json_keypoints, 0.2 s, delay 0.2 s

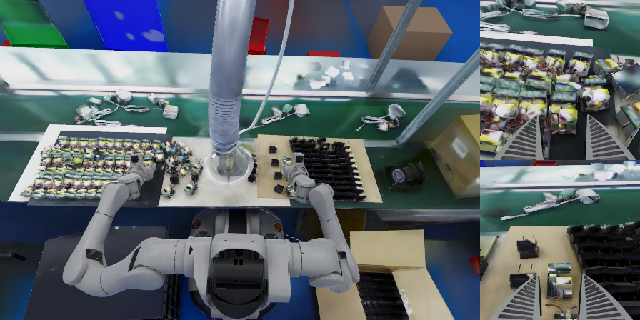R 560 -248 73, 76 0 -64, 0 -100 0, 54. L 545 452 36, 70 11 -70, 15 -99 0, 59. Camera -191 9 1245, 54 -1 -84, 1 -100 2
{"right": {"points": [468.5, -247.5, 150.7, 560.4, -211.0, 73.4, 560.1, -284.9, 73.4]}, "left": {"points": [460.6, 439.2, 120.2, 551.0, 412.8, 35.9, 538.9, 491.3, 35.8]}}

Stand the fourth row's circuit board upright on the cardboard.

{"right": {"points": [467.0, -245.7, 161.1, 559.5, -208.4, 84.8, 559.6, -282.5, 84.6]}, "left": {"points": [467.5, 438.8, 121.3, 557.6, 415.1, 37.1, 546.4, 488.7, 37.2]}}
